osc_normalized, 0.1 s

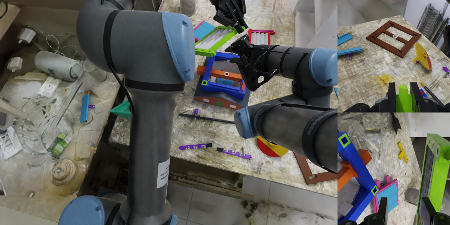R 565 -11 282, 48 65 -59, 33 49 80, 36. L 666 -29 297, -51 -67 -54, -83 54 12, 17. Camera 91 7 885, 36 21 -91, 23 -96 -13

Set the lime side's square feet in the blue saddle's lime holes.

[0.000, 0.000, 0.000, 0.000, 0.000, 0.000, 0.18, -0.009, 0.004, -0.015, -0.025, -0.003, -0.001, 1.00]
